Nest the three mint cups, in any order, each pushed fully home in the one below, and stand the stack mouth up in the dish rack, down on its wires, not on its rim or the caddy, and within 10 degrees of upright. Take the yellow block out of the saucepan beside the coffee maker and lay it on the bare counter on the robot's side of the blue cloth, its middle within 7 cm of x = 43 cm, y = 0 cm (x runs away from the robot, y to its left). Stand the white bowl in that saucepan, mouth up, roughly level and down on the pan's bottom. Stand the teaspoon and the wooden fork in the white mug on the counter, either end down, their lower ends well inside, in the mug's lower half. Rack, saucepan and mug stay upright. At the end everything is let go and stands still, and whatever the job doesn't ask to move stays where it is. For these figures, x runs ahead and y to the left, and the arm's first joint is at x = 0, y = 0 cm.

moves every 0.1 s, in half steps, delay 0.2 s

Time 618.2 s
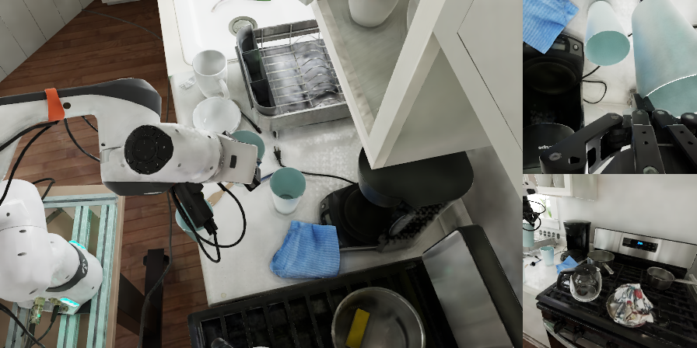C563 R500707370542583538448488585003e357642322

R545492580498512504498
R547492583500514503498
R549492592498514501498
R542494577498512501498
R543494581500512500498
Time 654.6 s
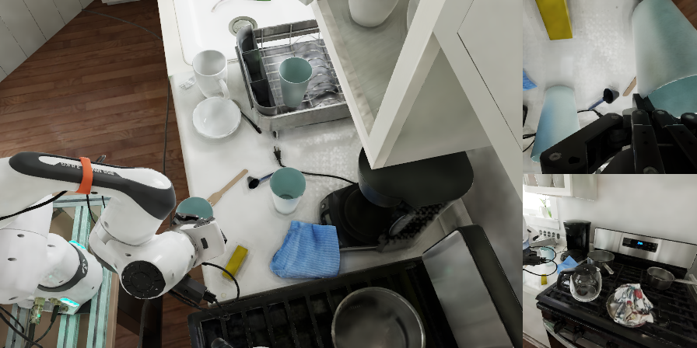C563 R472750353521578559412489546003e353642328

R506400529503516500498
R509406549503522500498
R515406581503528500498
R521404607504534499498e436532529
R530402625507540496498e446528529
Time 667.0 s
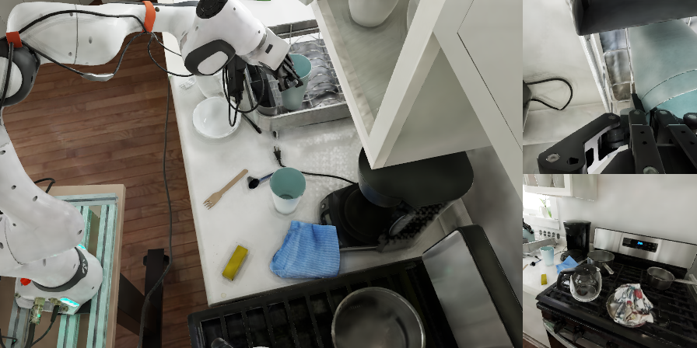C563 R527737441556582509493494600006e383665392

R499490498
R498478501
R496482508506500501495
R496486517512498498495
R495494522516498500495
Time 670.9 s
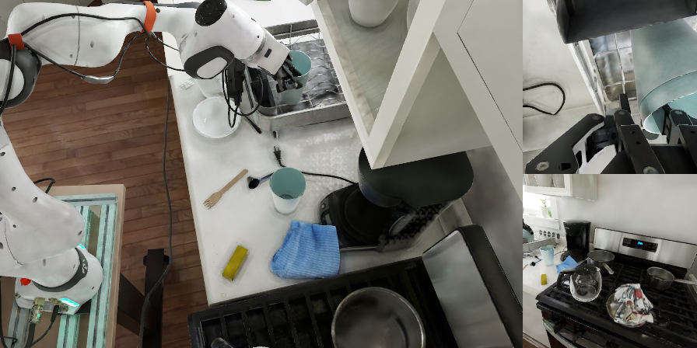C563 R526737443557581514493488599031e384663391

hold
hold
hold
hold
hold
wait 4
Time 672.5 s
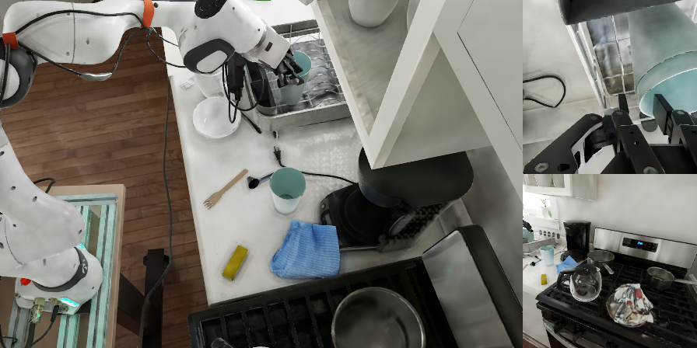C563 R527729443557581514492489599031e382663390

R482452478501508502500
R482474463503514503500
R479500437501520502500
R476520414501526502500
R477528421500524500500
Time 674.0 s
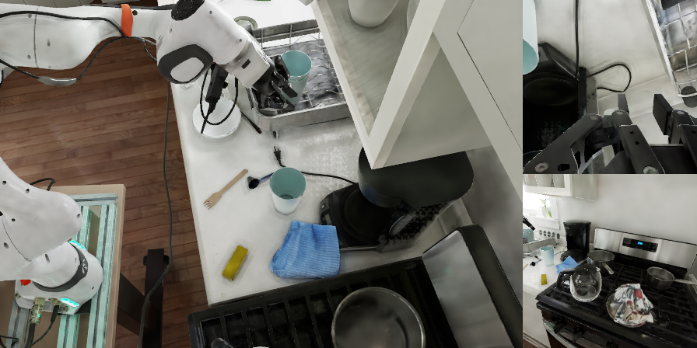C563 R520723414560580494525488596031e367663390

R475538394496532493500
R477532412496526493500
R476532411496526493500
R475534407496528493500
R472538394496532493500
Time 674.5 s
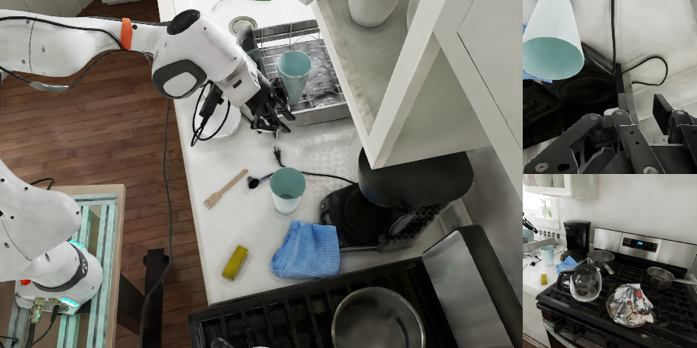C563 R518726400560578484538489592031e363667392

R475534412498526494500
R475534409496526493500
R472534406496528493500
R470538398498532494500
R474532418498524494500
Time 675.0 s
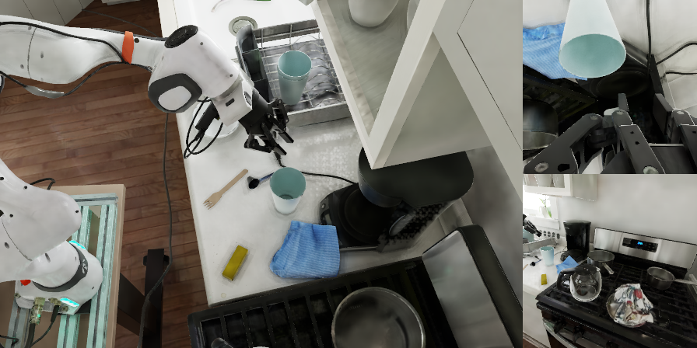C563 R516729386559576474551489585031e360671395

R475536425498522494500
R477540431499520496500
R478542432499520496500
R483538444497516497500
R484542456497512497500
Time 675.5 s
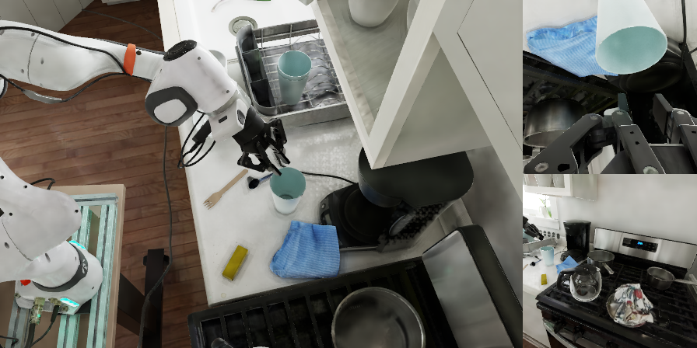C563 R514732375557575467561488578031e359675397

R488546466497510497500
R490550472499508498500
R493550472499506498500e505504503
R493548472499506498500
R494548474499506498500
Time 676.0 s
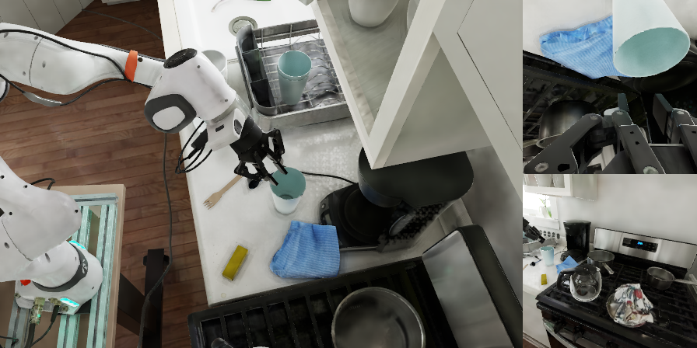C563 R512735372556575464564489576031e359676398

R493548475
R492544478
R492540481
R492534484
R493532485
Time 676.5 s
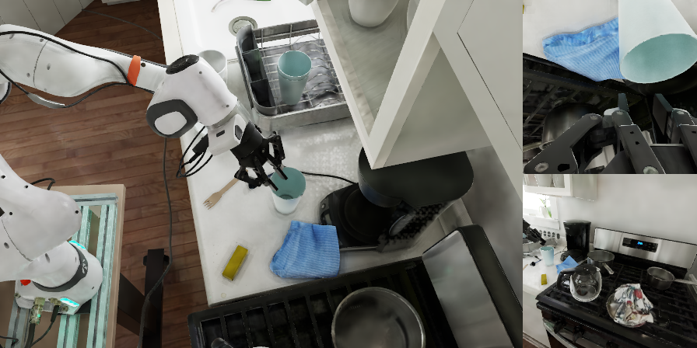C563 R513738370556574463565489575031e360677399

R493530485
R493530485
R493526485
R494518489
R497508497
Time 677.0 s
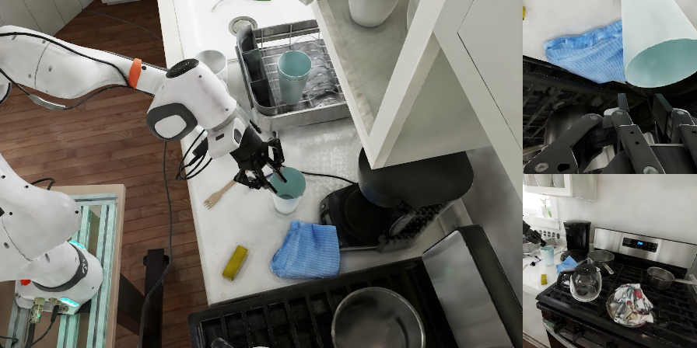C563 R512741369556574462566489574031e360677399

hold
R501500504
R501500504
R501500504
R501500504
R501500504
R501500504
R501498504
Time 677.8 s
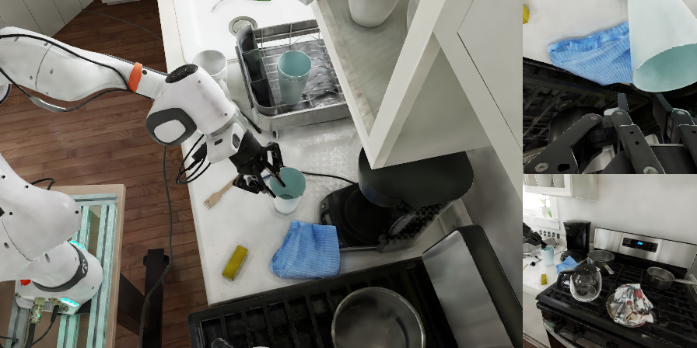C563 R512742368556574462566489574031e360677399

hold
hold
hold
hold
hold
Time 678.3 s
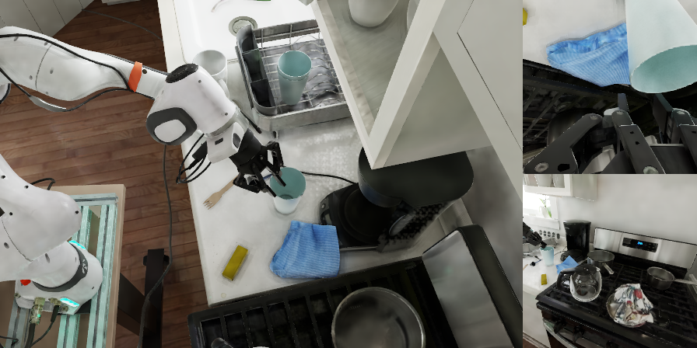C563 R512742369556574462566488574031e360677399

hold
R497514497
R496530495
R496538495
R496542493
R498540491
R499536493
R499526493
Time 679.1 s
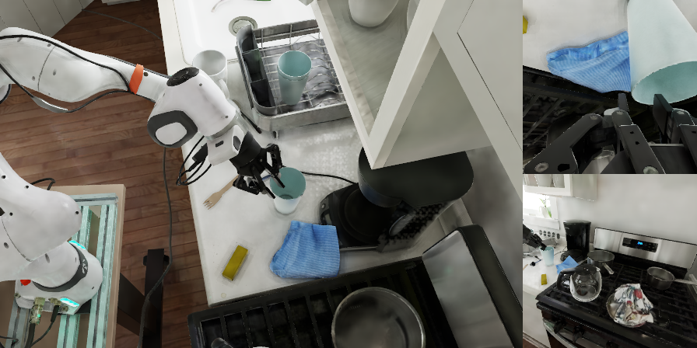C563 R511747369555574462566489575031e361677399

R501516494
R501510494500502497470
R501506494500502497470
R499506496500502497474
R499508496500502497485
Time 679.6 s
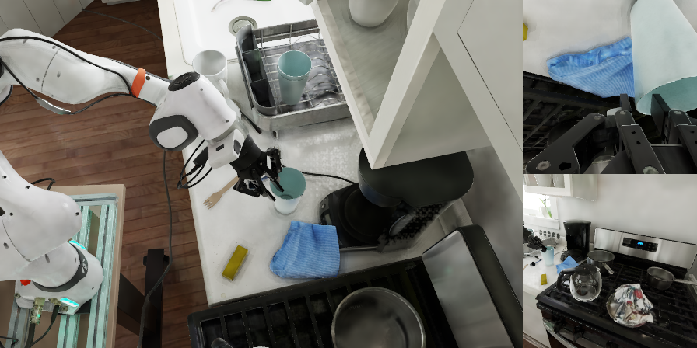C563 R511750369555574462566489575016e362677400

R499506496500502497495
R499506496
R497506497
R499506498
R499506498
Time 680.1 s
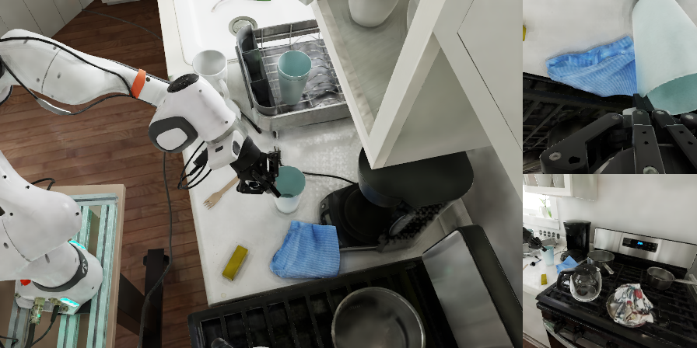C563 R512750368556574462566488574002e361678400

R499504498
R499504498
R499504498
R497482503
R495460504498498501499
R488438523497492500499
R480418542496486498499
R468396568495478497499
R458382581492472496499
R454372589489468496499
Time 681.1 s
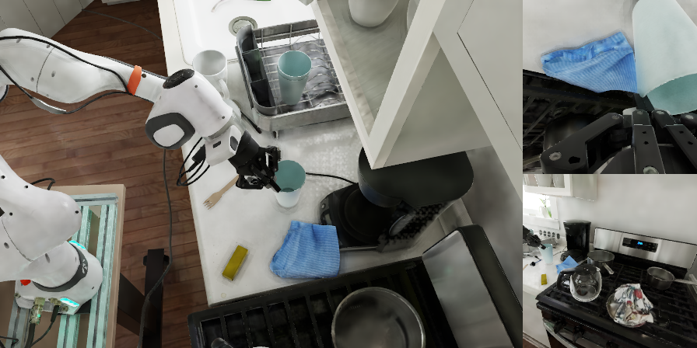C563 R511743373560573466563485577002e357677398

R453368591486466496499
R461368591485466494499
R470368592485466494499
R486370594486468493499
R498374595486468493499
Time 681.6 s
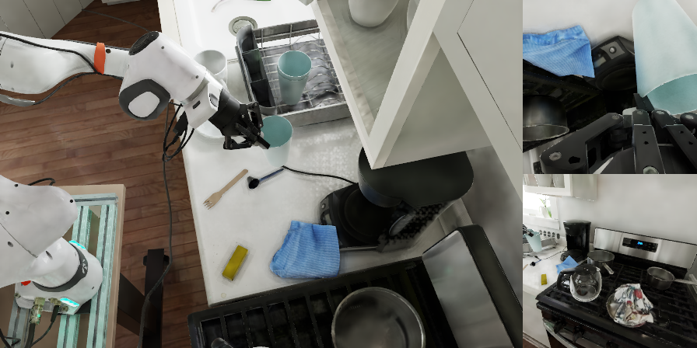C563 R504723393569568478544484588002e344675391

R512378596486468493499
R523382600488468495499
R534388601489468493499
R547390604491466495499
R555390602491466495499e571436483
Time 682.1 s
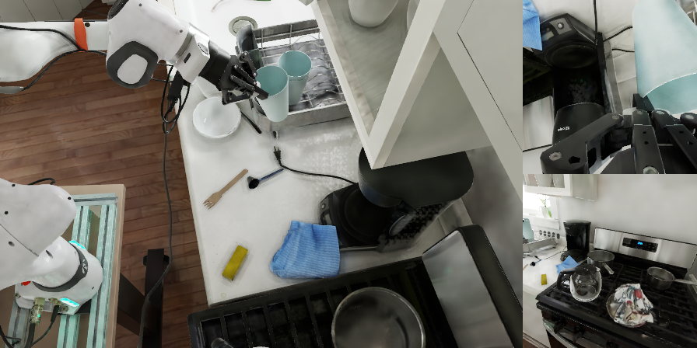C563 R505705415578562490524485596002e343673389

R562392607492466494499
R561406600495466494499
R557420588495470494499
R543438558496478495499
R536462543495480497499
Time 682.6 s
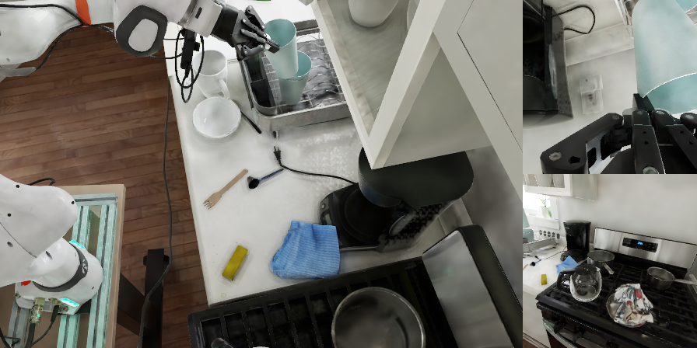C563 R512691435581559504505486599002e351667388

R529480536495480494499
R523484522493484495499
R520492512493488495499
R517494502495490494499
R516496497495492494499
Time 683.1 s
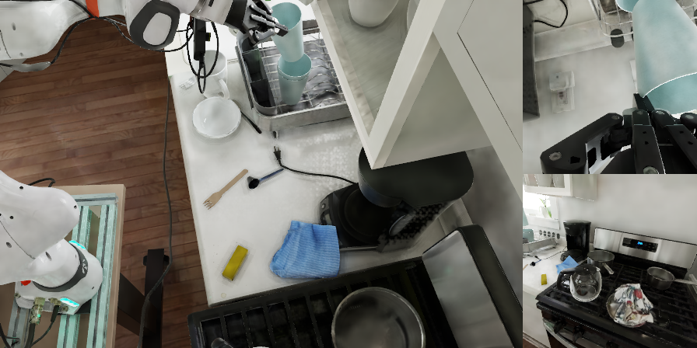C563 R516692442581558511497486599002e358664388

R513498494496492495499
R512496490496494495499
R512494490496494495499
R512494490496494495499
R511494491496494495499
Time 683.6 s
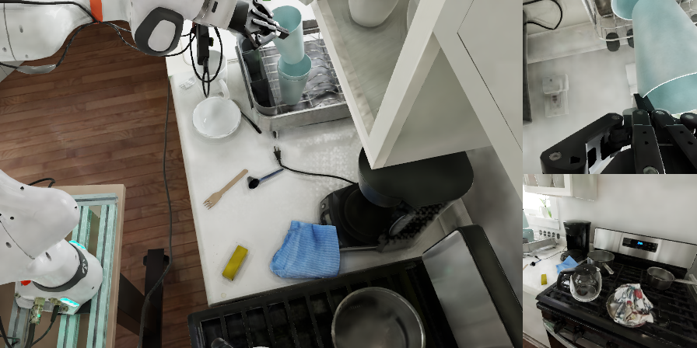C563 R516696444581557513494487599002e359663388

R511490491496494495499
R511484491496494495499
R511478491497494497499
R511474491497496497499
R511474491
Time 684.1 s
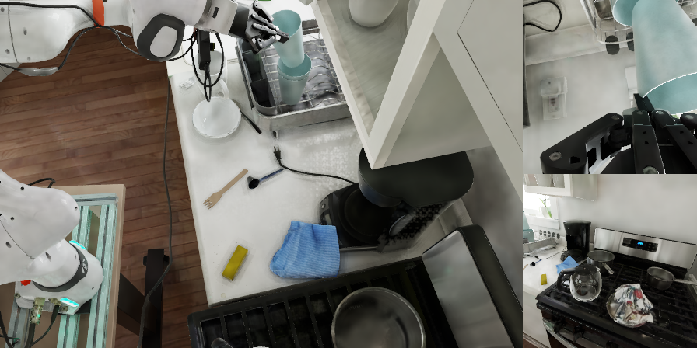C563 R517699444581556513493487599002e359663387

R511474491497496497499
R508476491
R506480492
R502484496
R500490500
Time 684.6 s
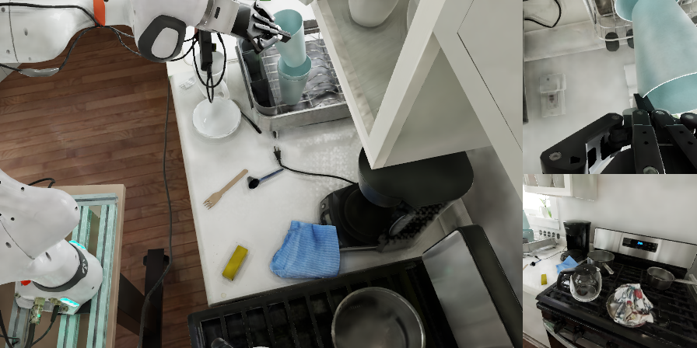C563 R518697443582556514491488599002e360662387

R497496503
R497502503
R496504501
R497504500
R497504500
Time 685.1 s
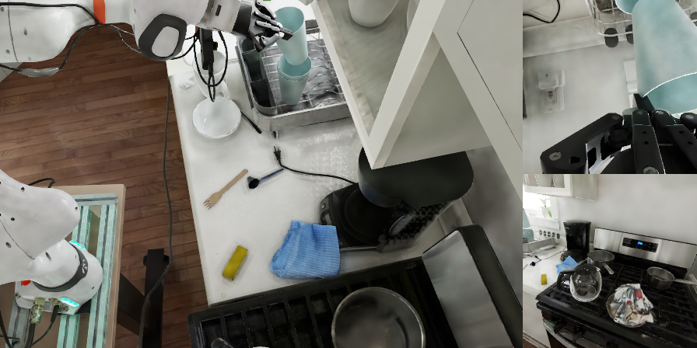C563 R518695443582555515490488599002e361661386

R499504498
R499504498
R499504498
R499504498
hold
hold
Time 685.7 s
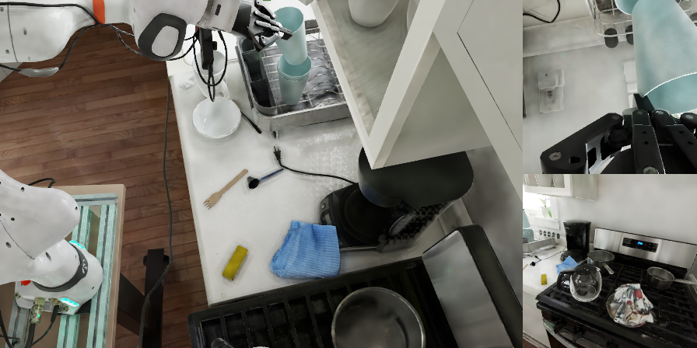C563 R518695443582556515490489599002e360661386

hold
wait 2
R500508497499500506499
R502516496497500513499
R507528496497500513499
R513536500500500513499
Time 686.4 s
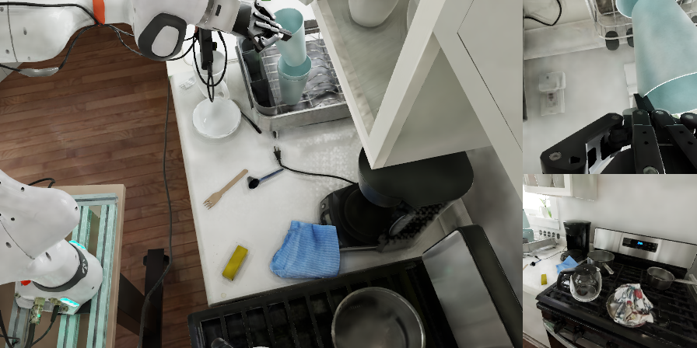C563 R518697442580558514491489599002e361661386

R522544505501498514499
R527554511501498520499
R533556515502496524499
R535552518503496526499
R531546519503494523499
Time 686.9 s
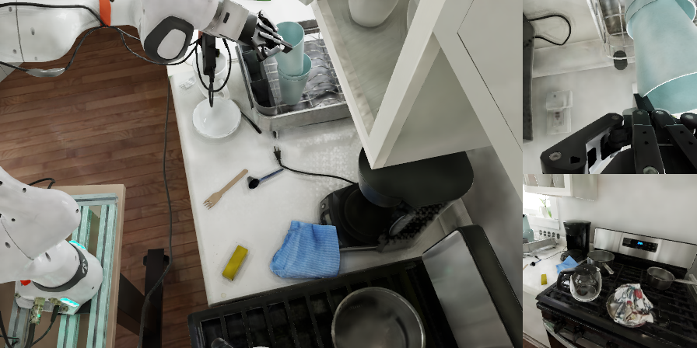C563 R519707441575565510494491599002e365661387

R526540520504494520499
R519534520506494516499
R515530521505492512499
R511526520505492509499
R508526519505492509499
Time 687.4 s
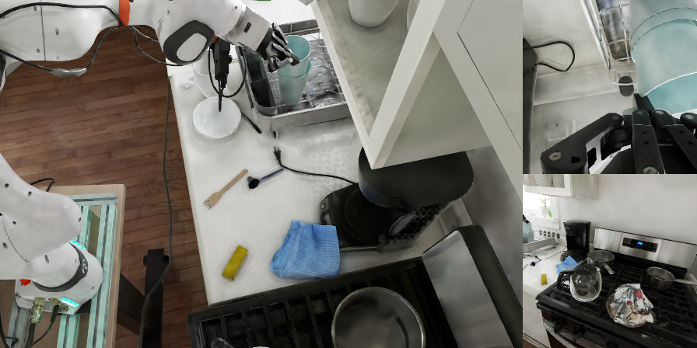C563 R524717441567573509496491599002e373661388

R508526519504492507499
R510526518505492506499
R510522518505492506499
R508518516507492505499
R508506519507492502499
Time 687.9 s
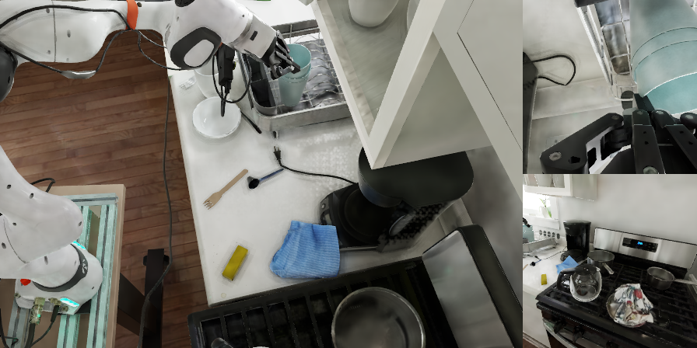C563 R524725441564576508497492600002e376661389

R505502519508492501499
R505500519508492501499
R505500519508492501499
R507502518510492500499
R505508519509492498499
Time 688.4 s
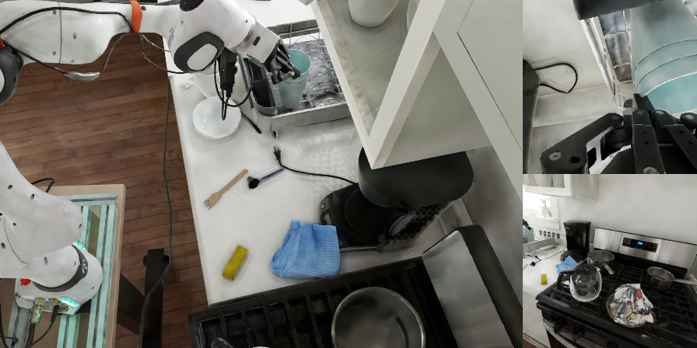C563 R525728441563577508497492600002e378662390

R504510517507492499499
R503508516507492499528
R500508516507492499528
R501506514507492499524
R503498516507492499514
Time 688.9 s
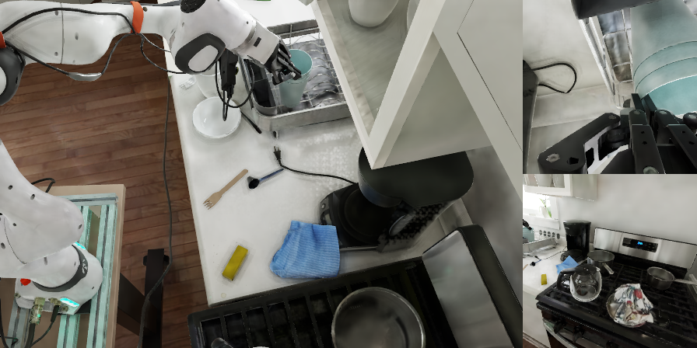C563 R525729441563577508497492600016e378662390

R506492516509492498500
R503492513507492499500
R502494509504494499500
R499496506
R498498504
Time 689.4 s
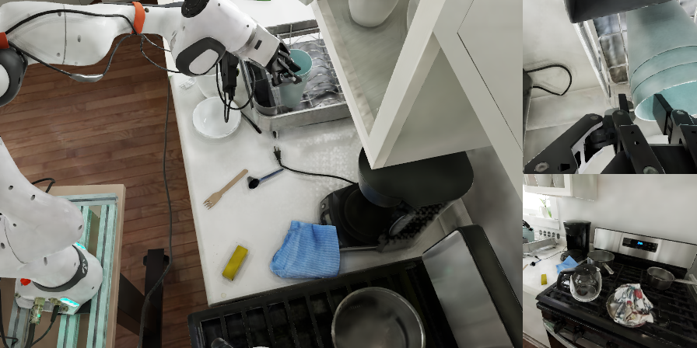C563 R526729442563577511495490599030e379662390

hold
hold
hold
hold
hold
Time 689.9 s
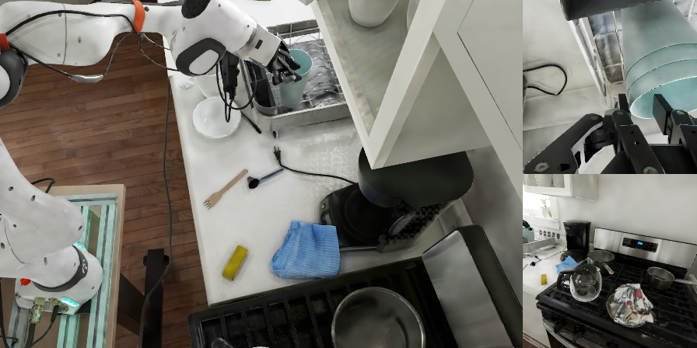C563 R525729443563577513493488599030e379660388

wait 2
R493476495
R487454490
R484430490500500503500
R478416489501500507500
R473432486502498512500
R472448484500498513500
R456484474500496516500
R444512466500496518500
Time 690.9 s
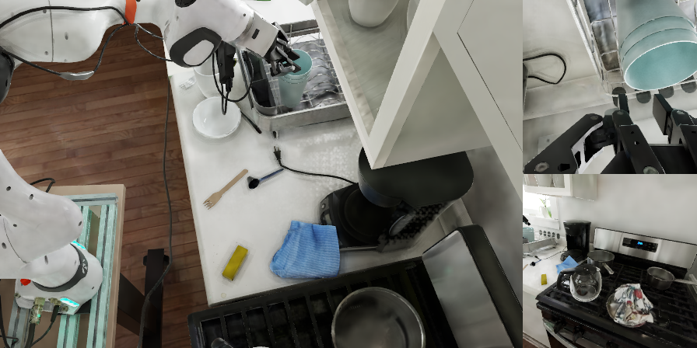C563 R523717442563576516493485599030e376657384

R426534457502496522500
R415550450502496524500
R411554449503496526500
R410556450505494525500
R410558450506494526500
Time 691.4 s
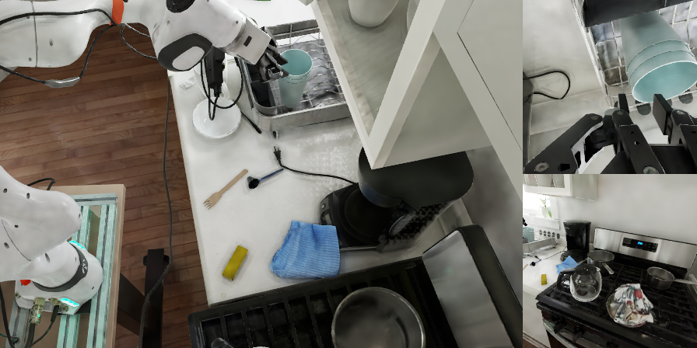C563 R514720437555581519493482598030e372652377

R408560451507494525500
R428548463506496521500
R428550466505496519500
R428552466505496522500
R420560462505496522500
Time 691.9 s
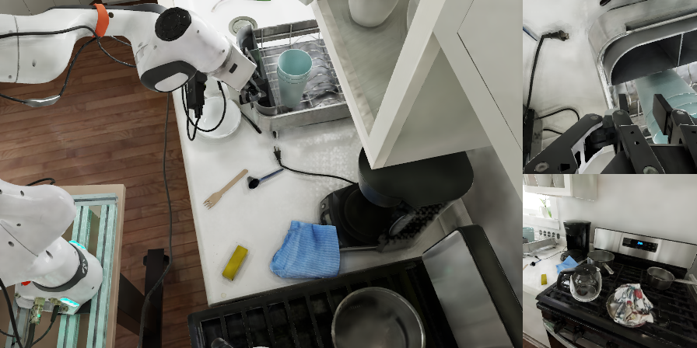C563 R501729429545586525493476597030e367647367

R432548468504496517500
R432554471505496519500
R429560473504494520500
R423568473506494523500
R437556477504494520500
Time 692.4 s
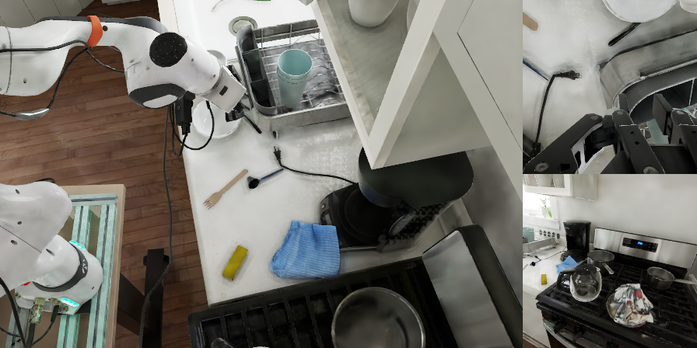C563 R490738425536589530493471595030e365645362

R438560481505494519500
R436566485506494521500
R432572486508492522500
R443562487505494519500
R451556491506494516500
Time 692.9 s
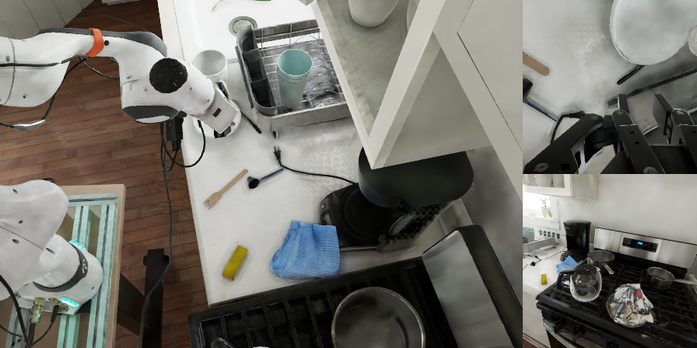C563 R480750422525591534493466594030e367643358

R461548496503496513500
R465544498505496512500
R469540500503496510500e533490478
R470534501504496507500
R473530502504496507500
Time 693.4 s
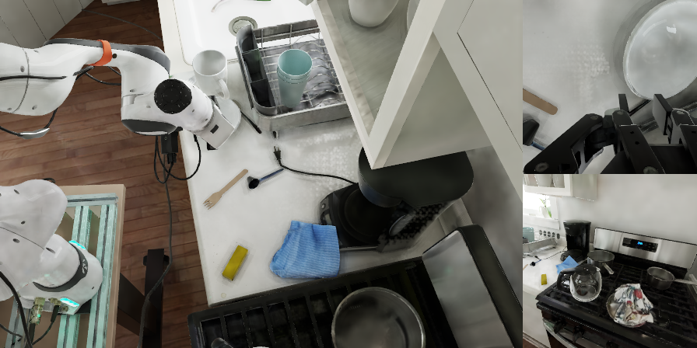C563 R474759420517591537494463593030e372642355

R476526502504496507500
R479522499501498507500
R479520499501498507500
R479520499501498507500
R480516498
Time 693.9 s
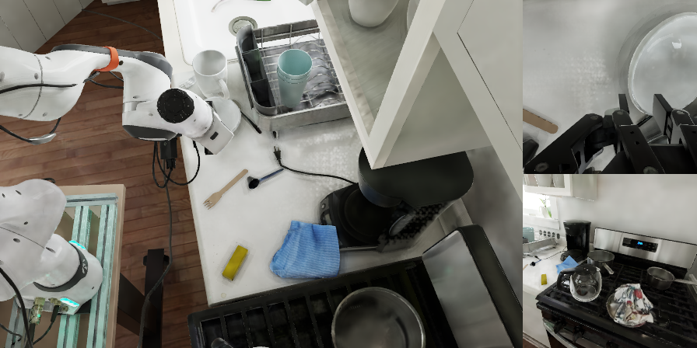C563 R472763420514591539494461592030e376641352

R483512498
R486508499
R487506500
R487504500
R487504500
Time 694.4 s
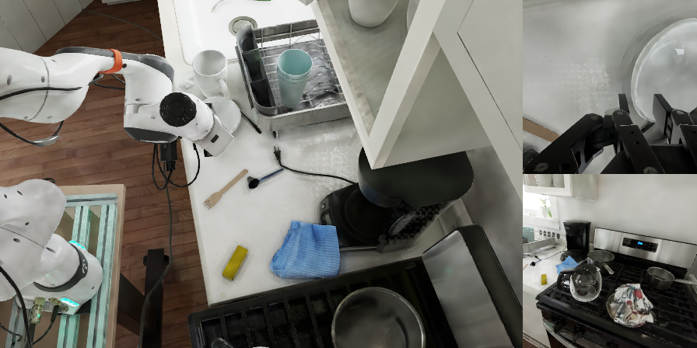C563 R471765420512591540494461592030e378640352

R489502499
R492500496
R495500497
R497498497
hold
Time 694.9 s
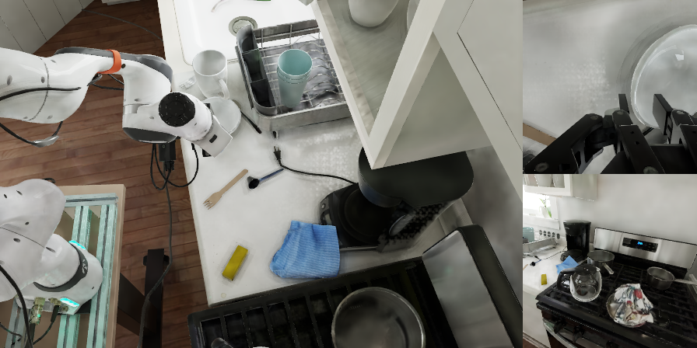C563 R470765421511591540494461592030e379640351

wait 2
R501512504
R503528513
R506538516
R506544521
R509544521
R512542524
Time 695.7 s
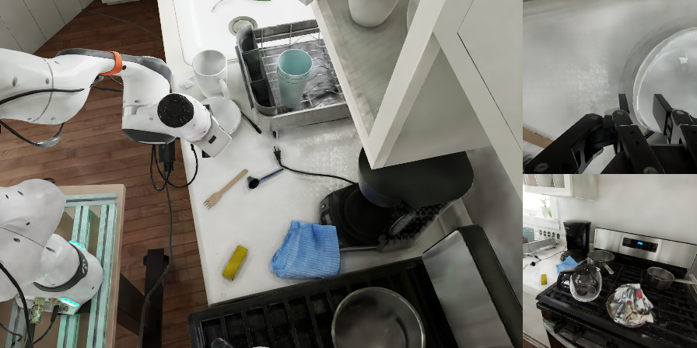C563 R469769421512591539493462592030e382640350

R511530522
R509518521
R510508518506502501470
R510502515504502499470
R510498515502500499475
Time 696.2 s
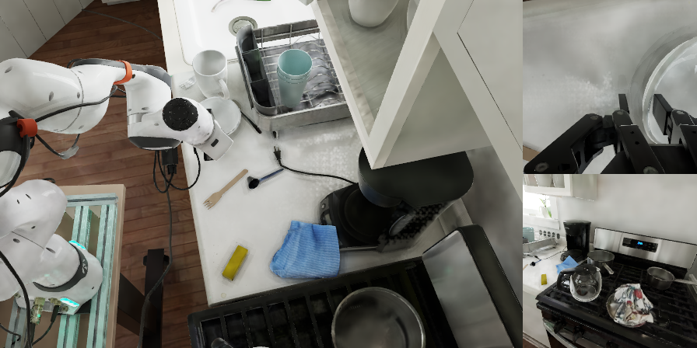C563 R470774422511592539494462592026e393641347

R509496514502500499485
R507498512502500499495
R506500508
R504500507
R501500504
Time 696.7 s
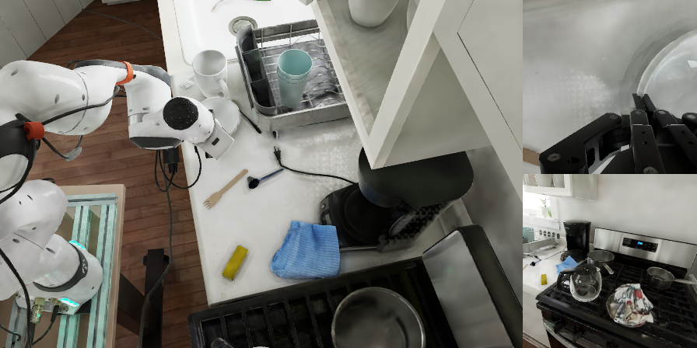C563 R471774424512591539493461592004e395641346

hold
hold
hold
hold
R495494475
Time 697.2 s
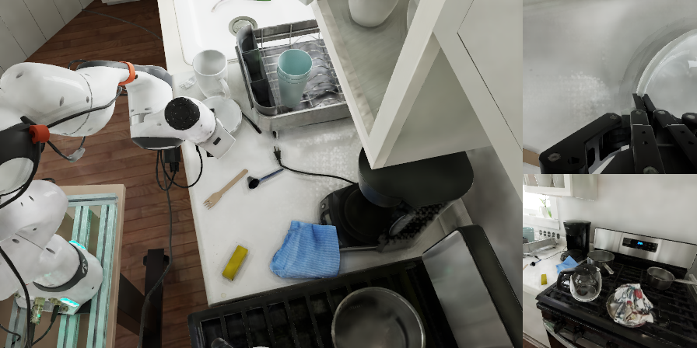C563 R471774424512591540494461592004e395641346

R492484452
R492474424498502501497
R494462401494504499497
R497462417493504495497
R500454418492506494497
R498446422494508492497
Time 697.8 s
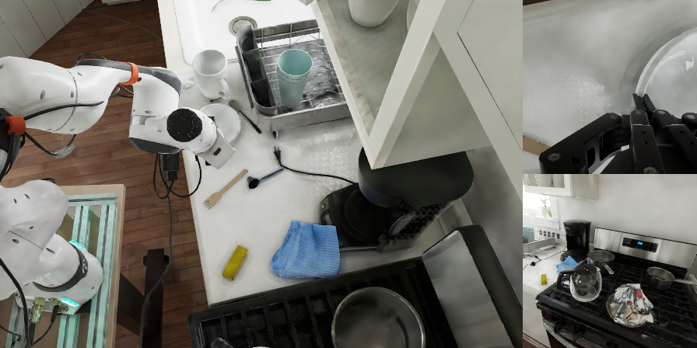C563 R471773414510591539498461592004e386641349

R498440416495510494497
R499446436498508494497
R499442436498510494497
R498442434499512496497
R499438423499514496497e399524513
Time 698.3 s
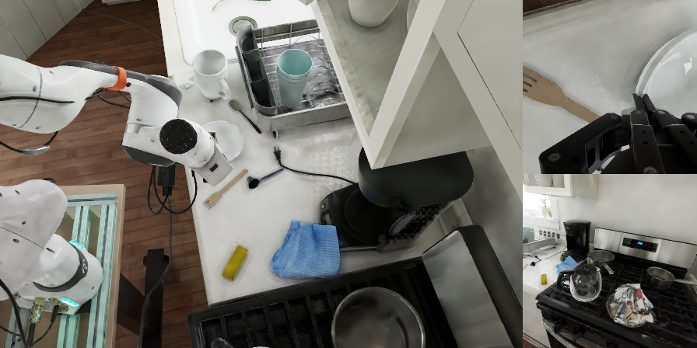C563 R472768400513593534503466594004e371642354

R496444439499512496497
R494444435499512496497
R493444431497512497497
R493440423496514498497
R493446438499510498497
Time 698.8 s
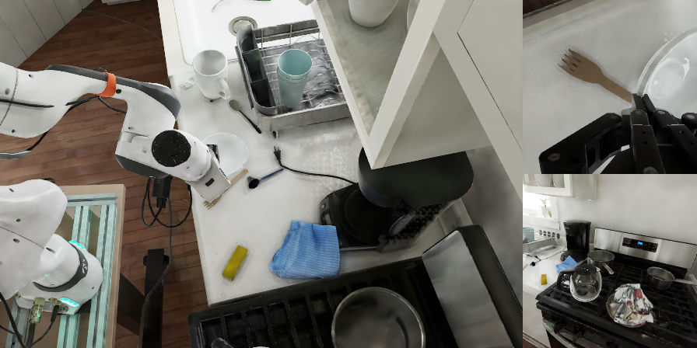C563 R474762386516594531511467594004e361644356

R495446434499510498497
R499444429497512500497
R500442418496514498497
R499448436499512498497
R504446435499512498497
